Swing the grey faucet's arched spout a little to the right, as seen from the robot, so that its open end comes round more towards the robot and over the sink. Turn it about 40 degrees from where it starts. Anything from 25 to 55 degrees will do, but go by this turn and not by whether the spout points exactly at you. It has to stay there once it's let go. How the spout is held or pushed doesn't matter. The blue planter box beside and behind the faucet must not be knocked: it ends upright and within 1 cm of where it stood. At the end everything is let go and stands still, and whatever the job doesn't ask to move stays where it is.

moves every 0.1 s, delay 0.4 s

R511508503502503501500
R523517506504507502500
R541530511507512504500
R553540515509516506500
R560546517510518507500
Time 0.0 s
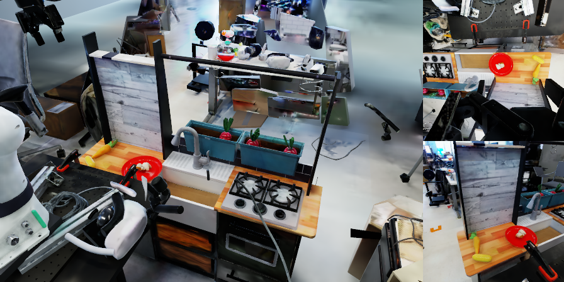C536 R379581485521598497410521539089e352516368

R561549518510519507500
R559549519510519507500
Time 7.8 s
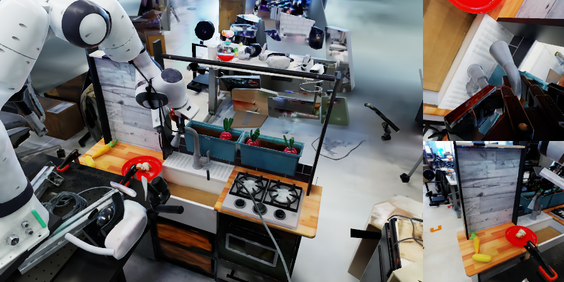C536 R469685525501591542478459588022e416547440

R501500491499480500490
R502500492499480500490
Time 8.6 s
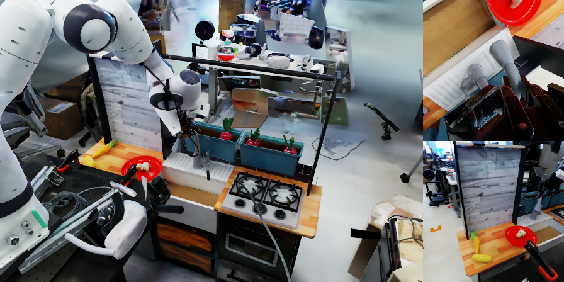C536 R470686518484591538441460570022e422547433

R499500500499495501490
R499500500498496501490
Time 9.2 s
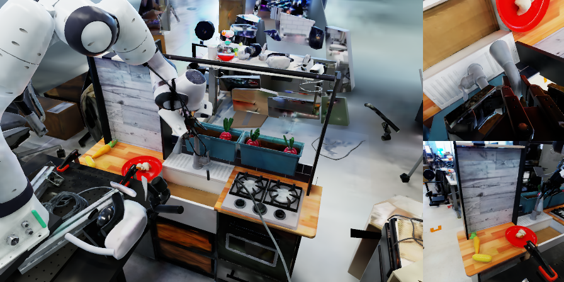C536 R471686517481591536433461563022e423548432

R501496497499500501540
R505486490499501500540
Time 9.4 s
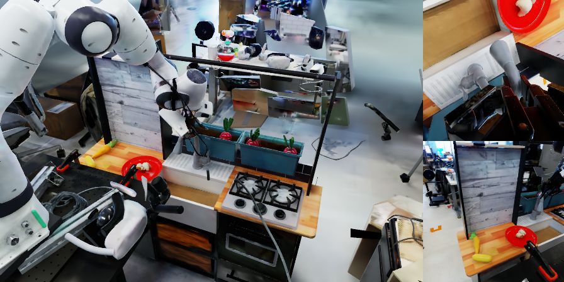C536 R471686517480591535432461562022e424548432

R508475484498501500540
R512457475498501500531
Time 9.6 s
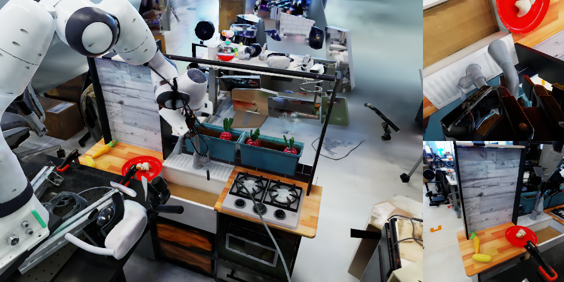C536 R470685517479591535431460561031e424548432

R515441468498502500522
R514439466498502500514
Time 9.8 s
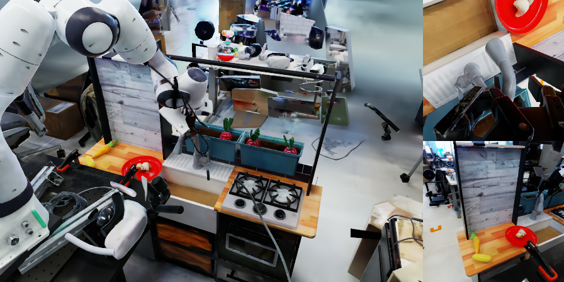C536 R470685518478591535431460560053e423548433

R509444465498503500505
R501464470497503500500
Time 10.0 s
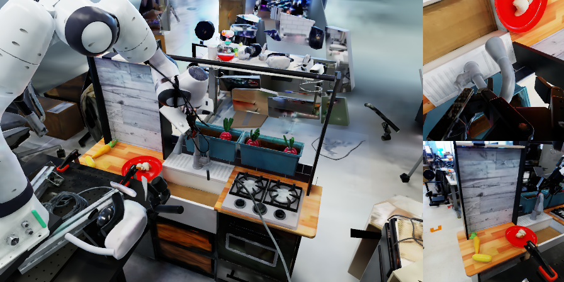C536 R471682518478591535430460559071e423547432

R495482475497503500500
R492494479497502501500
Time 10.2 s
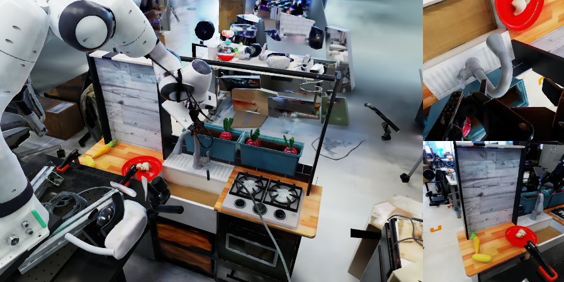C536 R474675517478591536430460559086e422544429

R492500482497503501500
R494500483497503501500
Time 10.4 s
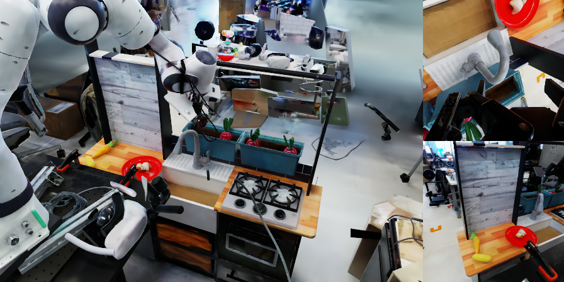C536 R477666514478590537430459559089e420539426

R496498484497503500500
R497496486498503500500
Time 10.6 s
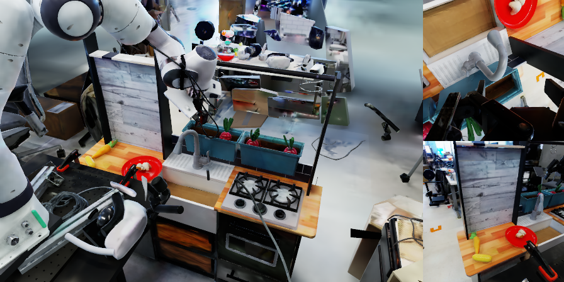C536 R477663513478590537430459559089e419537425

R498495490
R499496494
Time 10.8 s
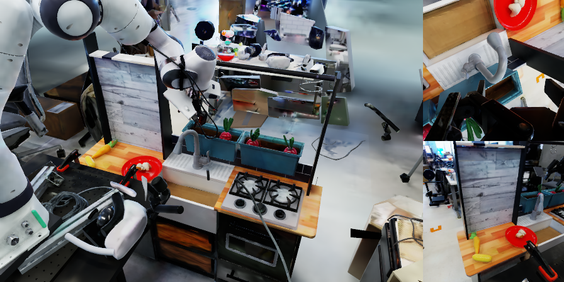C536 R476664512478591536430459559089e418537425

R500498498
hold
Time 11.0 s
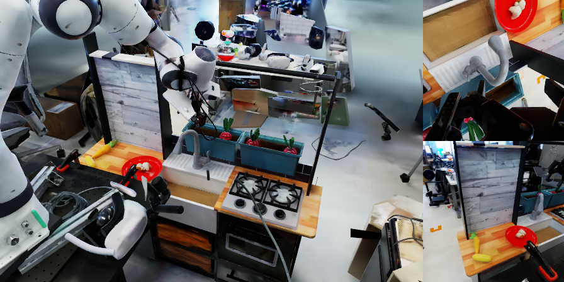C536 R476664511477591535431460560089e418537425

R501502502
R502503502
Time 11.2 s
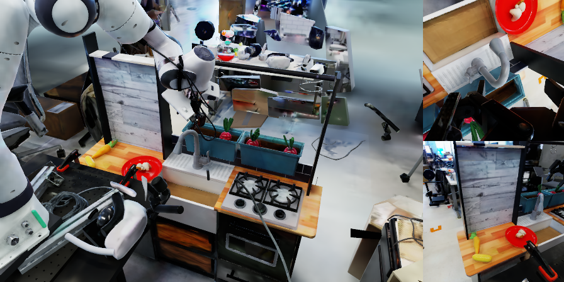C536 R475663509478591535431460561089e417535424

R502503503
R502502503
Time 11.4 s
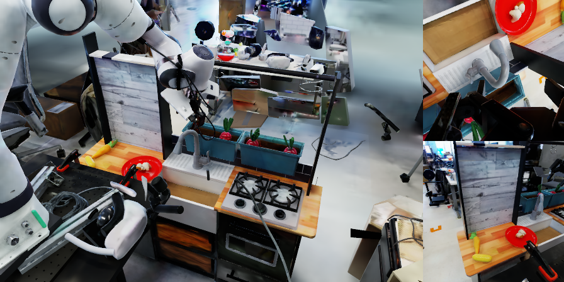C536 R475663508478591535432460561089e416534423

R502502503
R502502503
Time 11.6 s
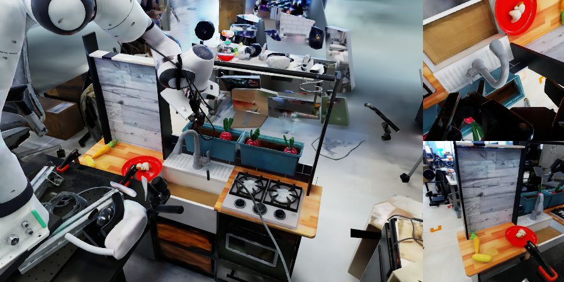C536 R475663508478591535432460561089e416534423

R502502503
R502503503
R501503503
R501502503
R501501503
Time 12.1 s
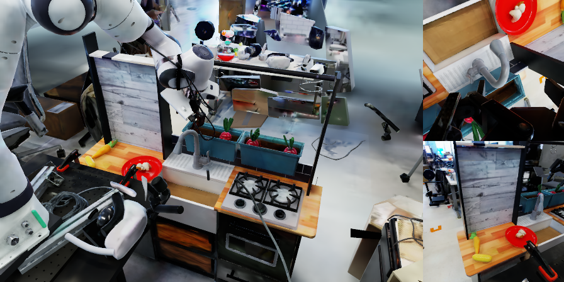C536 R475663508478591535432460561089e416534423

R501500503
R501499502
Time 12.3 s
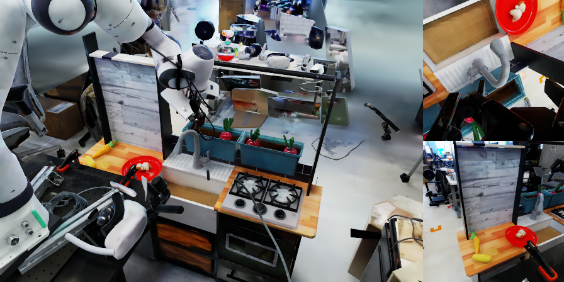C536 R475663508478591535432461562089e416534423

R501499502
hold
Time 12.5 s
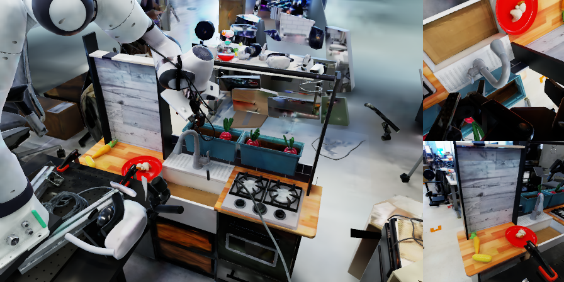C536 R475663508478591535432461562089e417535423

hold
hold
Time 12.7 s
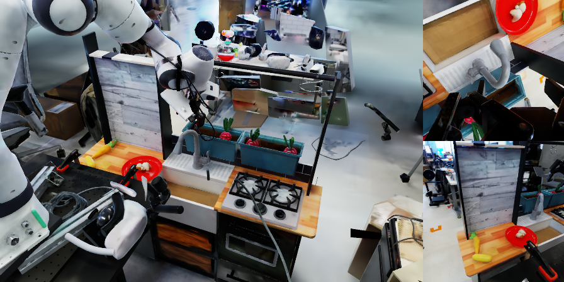C536 R475663508478591535432461562089e417535424

hold
hold
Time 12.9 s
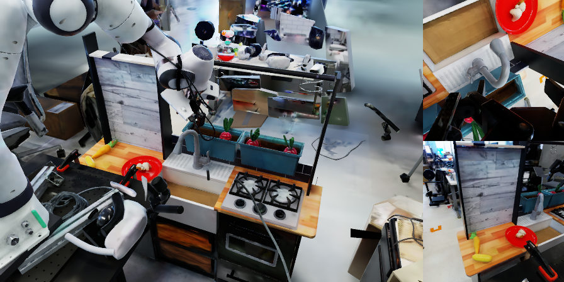C536 R475663509479591535432460561089e417535424

hold
hold
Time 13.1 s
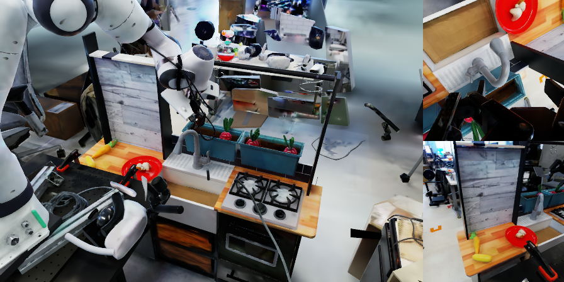C536 R475663509479591535432460561089e417535424

hold
hold
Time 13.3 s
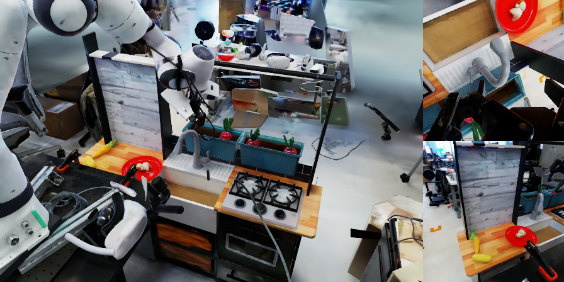C536 R475663509479591535432460561089e417535424

hold
hold
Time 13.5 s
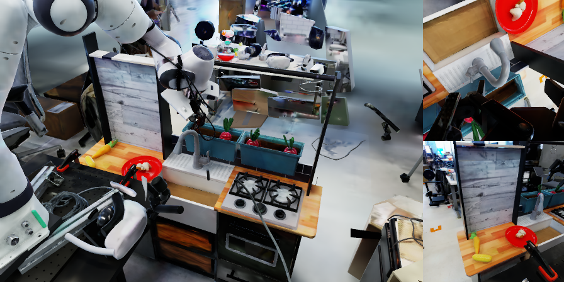C536 R475663509479591535432460561089e417535424

hold
hold
